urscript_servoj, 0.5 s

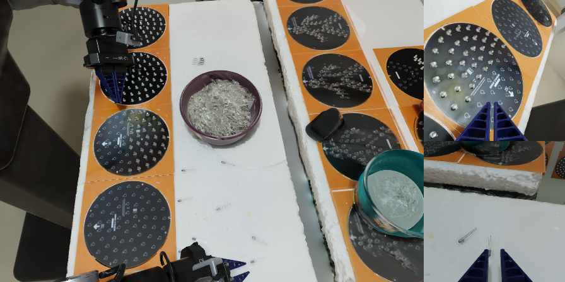R joints 8 -36 -1 -114 -44 32 -100, 441 -300 60, 87 23 -44, 26 -97 0, 14. L joints 21 22 8 -126 85 85 127, 180 100 62, 15 -87 -47, -67 -44 59, 6. Camera 381 -323 643, 3 45 -89, 100 -7 0
servoj([0.1456, -0.6280, -0.0208, -1.9951, -0.7703, 0.5558, -1.7524]) # right
rq_move(219) # right
servoj([0.3746, 0.3882, 0.1447, -2.1980, 1.4803, 1.4832, 2.2209]) # left
rq_move(240) # left

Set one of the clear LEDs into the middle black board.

servoj([0.1490, -0.6253, -0.0054, -1.9723, -0.7856, 0.5183, -1.7707]) # right
rq_move(222) # right
servoj([0.3466, 0.4088, 0.1067, -2.1520, 1.5144, 1.5016, 2.2324]) # left
